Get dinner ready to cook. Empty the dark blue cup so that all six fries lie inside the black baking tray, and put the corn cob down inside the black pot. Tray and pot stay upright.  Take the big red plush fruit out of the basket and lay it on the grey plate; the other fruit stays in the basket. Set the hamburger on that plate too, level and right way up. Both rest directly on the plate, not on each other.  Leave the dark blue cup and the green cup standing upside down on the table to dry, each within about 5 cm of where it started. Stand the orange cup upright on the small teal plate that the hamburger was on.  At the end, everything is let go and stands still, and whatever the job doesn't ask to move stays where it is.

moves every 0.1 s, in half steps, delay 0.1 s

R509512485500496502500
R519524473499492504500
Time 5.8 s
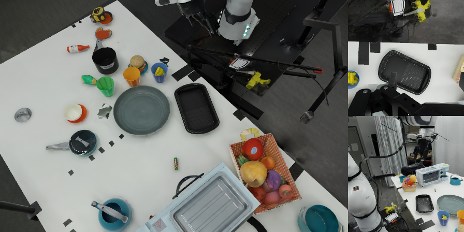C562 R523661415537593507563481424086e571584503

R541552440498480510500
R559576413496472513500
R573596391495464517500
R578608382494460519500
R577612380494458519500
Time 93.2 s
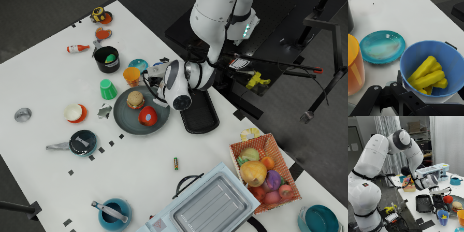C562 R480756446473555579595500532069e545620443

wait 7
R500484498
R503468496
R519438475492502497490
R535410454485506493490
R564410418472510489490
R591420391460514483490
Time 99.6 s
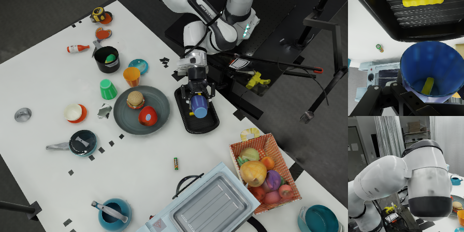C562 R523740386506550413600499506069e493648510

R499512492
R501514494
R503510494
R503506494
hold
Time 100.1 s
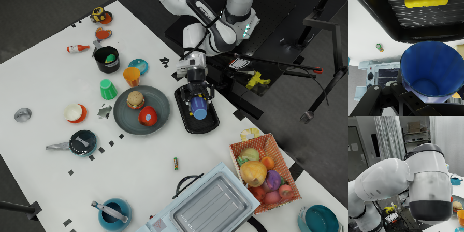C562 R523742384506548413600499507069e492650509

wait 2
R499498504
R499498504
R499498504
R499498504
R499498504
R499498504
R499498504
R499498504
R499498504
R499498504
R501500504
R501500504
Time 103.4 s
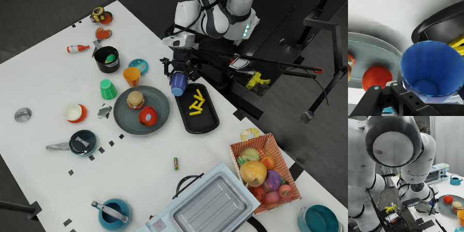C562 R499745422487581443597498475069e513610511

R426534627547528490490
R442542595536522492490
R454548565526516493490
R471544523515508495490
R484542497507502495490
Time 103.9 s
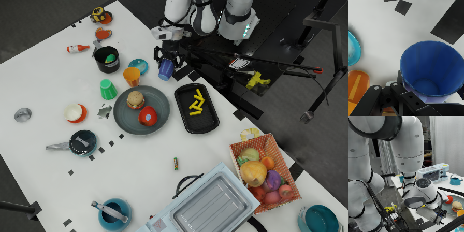C562 R488752444484593466591501459069e524600505

R493536482
R498536477
R498536477
R498534477
R498530477
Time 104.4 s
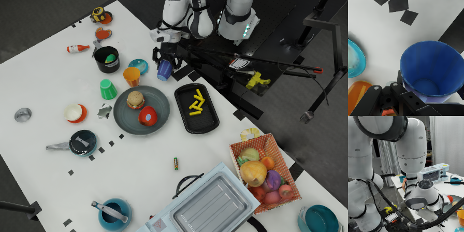C562 R487755445485594468591501458069e522602502

R498524477
R498520477
R498518477498494502490
R498518479498494502517
R498518479498494502517
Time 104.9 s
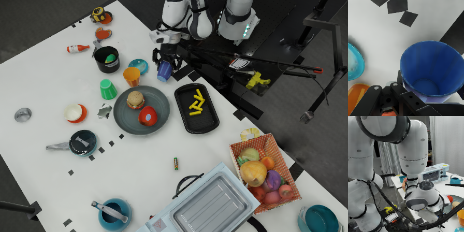C562 R487757445485594468591500458069e521603502

R499516482498496500517
R499512486498498500511
R499508494
hold
hold
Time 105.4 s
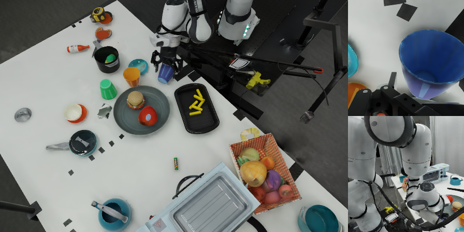C562 R487759442485593467592500460086e518606501

hold
R500496502
R500496502
R500496502
R500496502
R500492500509500496500
R500488500518500493500
R500484498524498490500
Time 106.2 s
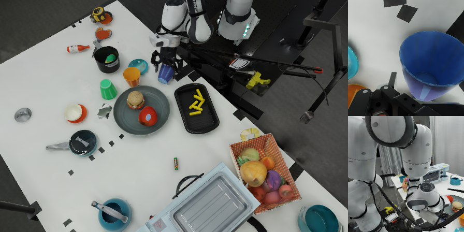C562 R487760442486594468591500459086e518605499

R499478496526498489500
R499474494526498491500
R500476498524500490500
R504480499522502490500
R506484501520502489500
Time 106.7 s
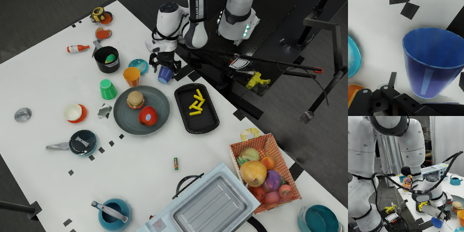C562 R486758441492598484592501461086e531599485

R508488503523504486500
R507490505527502485500
R507492507540502479500
R506494509553502475500
R502498513566502471500
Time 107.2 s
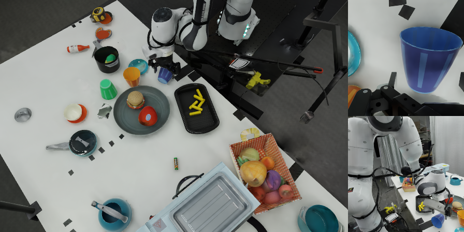C562 R487756441500600499592499461086e539598476

R497506516577502469500
R490522523583502470500
R483538527584502473500
R478548529575500477500
R476552530566500482500
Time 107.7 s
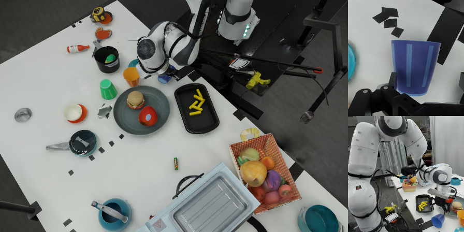C562 R491753440521589540592496461086e539604464

R476546530553500487500
R477534528544500492500
R477522526531500496500
R480510523522500500500
R482504523516500501500
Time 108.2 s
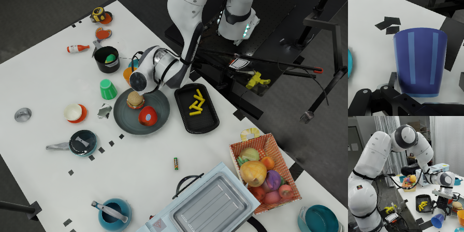C562 R490760441528575560592497461086e533619451

R485500524514500503500
R489498524514500503500
R489500526514500503500
R492502521510500502500
R494504513506500501500
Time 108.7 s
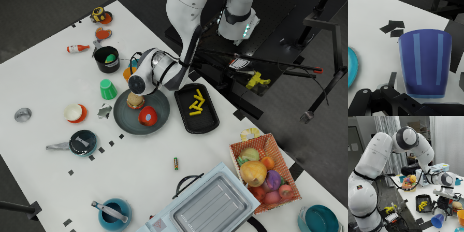C562 R489759443528573563592499461086e532621450

R497504506
hold
hold
hold
hold
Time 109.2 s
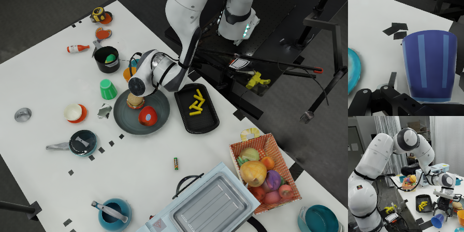C562 R488760444527571564592500461086e532622450

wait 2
R510498512
R516498525
R516498523
R514498521
R512496512498500502460
R509494508496500501460
R507494505496500501460
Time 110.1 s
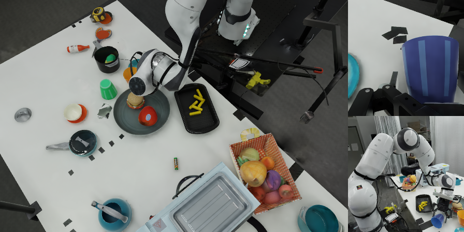C562 R489761447528570565592500460073e532622450

R507494505496500501460
R507496505496500501460
R506498503496500501460
R504498503498500502460
hold
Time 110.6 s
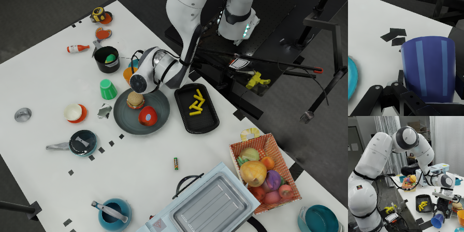C562 R490760447528572564592500460067e532620451

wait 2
R498502498
R496486497496500501490
R494470497491498502490
R489460492471496513490
R486452489452492520490
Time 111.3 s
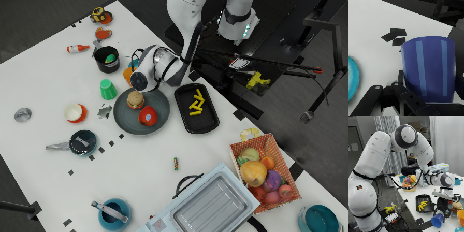C562 R489758446525575561592501461067e534615455

R487452494437490523490
R492452499429490524490
R496460501425488523490
R498466502423488522490
R503474496425490521490
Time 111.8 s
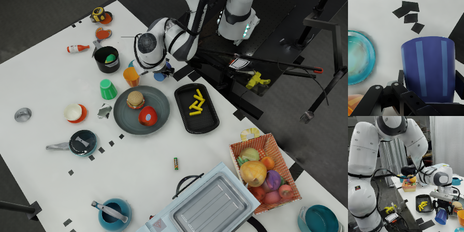C562 R483754443508596528594502466067e539601468

R501478494429490520490
R499482496444490516490
R494486499457492514490
R490490498468492510490
R491494496474494509490
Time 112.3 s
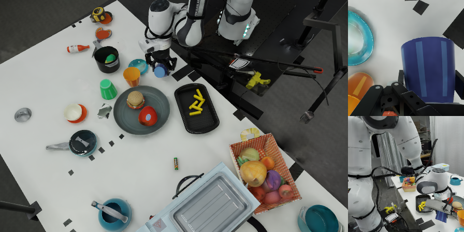C562 R483751442496599487595500469067e540595482

R489496494476494508490
R491500492477494506490
R492504490479494504490
R490508488477494504490
R489510484477496502490
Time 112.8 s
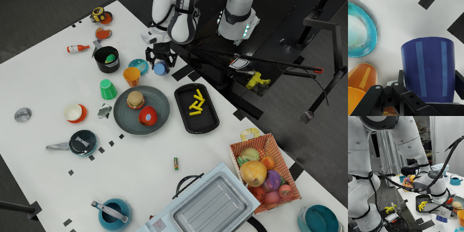C562 R482749443490596473596502472066e534595493

R488510477475496502490
R483508470471496503490
R482506466469498502490
R480506464463498501490
R480506464459498503490
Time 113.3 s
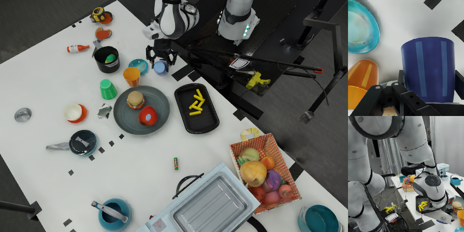C562 R481749444487592463597503475066e523604513

R481506460453496504490
R481504458446496504490
R479504458438496507490
R477502457431496510490
R481500462446498508490
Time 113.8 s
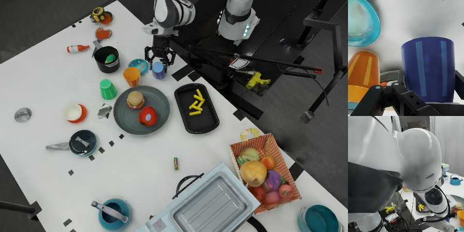C562 R479750442486581442598501479066e514622541

R484502467462500505490
R489502470477500502490
R493504472488498500490
R492506478
R490506486
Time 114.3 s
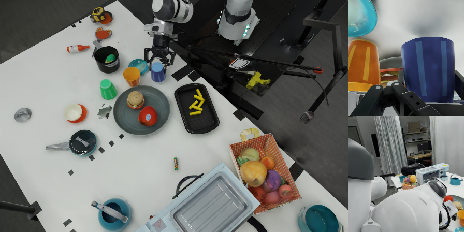C562 R478749439484568428598500478066e517642560

R490508488
R492508490
R495508493
R498506498
hold
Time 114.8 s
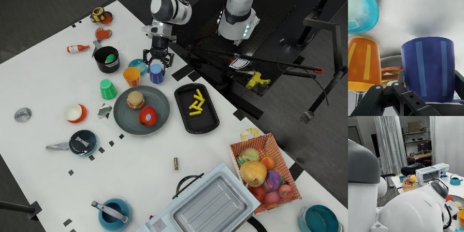C562 R477750437484567427598500479066e516643559

hold
hold
hold
hold
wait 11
R501506496487498504490
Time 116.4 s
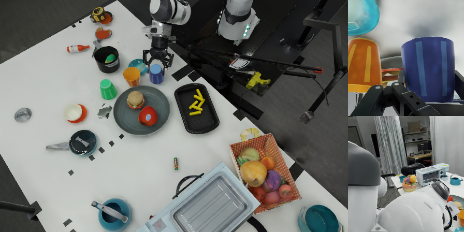C562 R477750437485567427598499479066e516644560

R497510493470496507490
R493520493468498506490
R489528492470500507490
R486526487477504504490
R485524481485502503490
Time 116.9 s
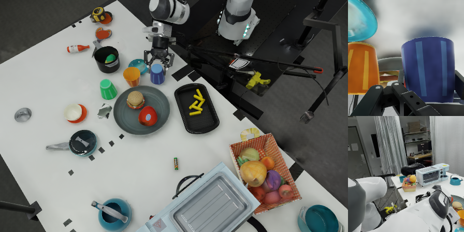C562 R477754439486557419598499482066e521652566

R488522477491502502490
R488520479493500503490
R489516482
R491514484
R493512484
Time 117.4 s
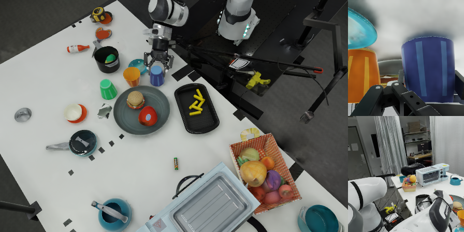C562 R477755438485555418598499481066e522658568

R493512484
R494510487
R496510489
R497506493500500500520
R498502498502502500520
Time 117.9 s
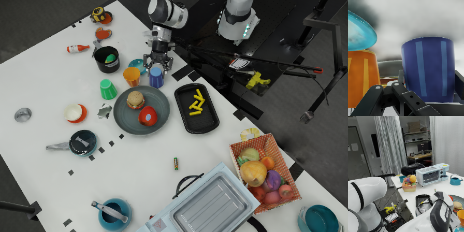C562 R476757436485553417598499481066e521661568

R500502502502502500520
R499502504504502501513
R499502504
hold
hold
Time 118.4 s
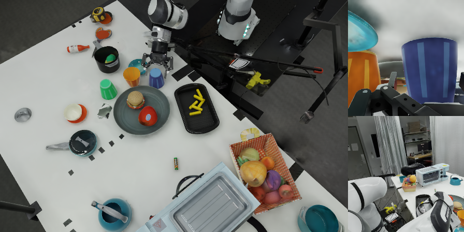C562 R476757436484553417598500481086e521662568

hold
R504496501
R504496501
R504496501
R504496501
R502496500
R502496500
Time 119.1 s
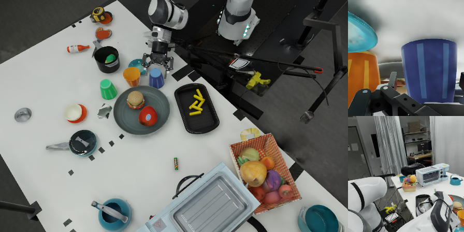C562 R476757436484554417598500481086e521662568

R500496502
R500496502
R498496502
R498496502
R500496502
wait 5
R500482510
R503466515
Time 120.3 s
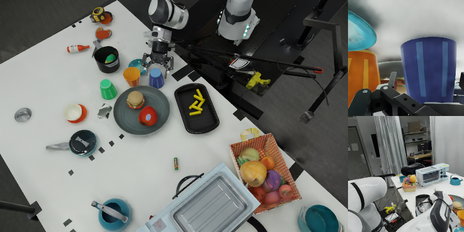C562 R476757436484554417598500480086e521661568

R499432528511504498500
R497408538523510494500
R492418535543518488500
R489440528558522482500
R489470516562522481500
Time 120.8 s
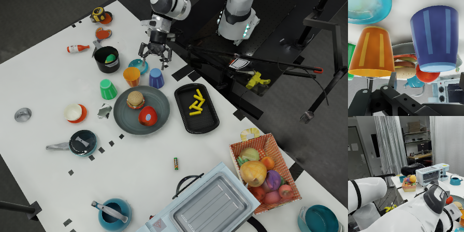C562 R473742441478563425595498470086e522643562

R480488507562520481500
R473494503555518486500
R460492505549518489500
R455486504538516491500
R452484505532516492500
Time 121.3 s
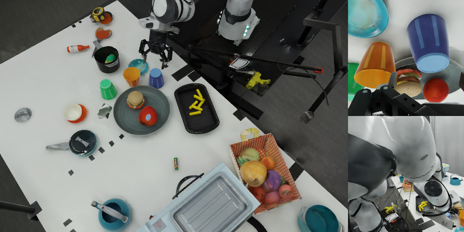C562 R474742441481584449592497460086e519613534

R451480503527516495500
R454472498521514498500
R459466489516514499500
R468468484515512497500
R472474485513512494500
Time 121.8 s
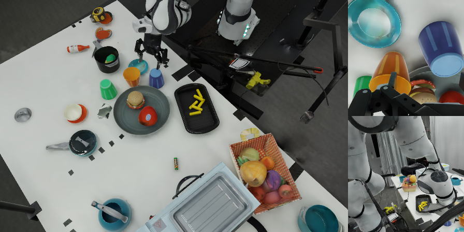C562 R469742443481592465588500452086e531596502

R479480484512512492500
R482484485512514488500
R484490487515516486500
R478492486519520483500
R470492484522526480500
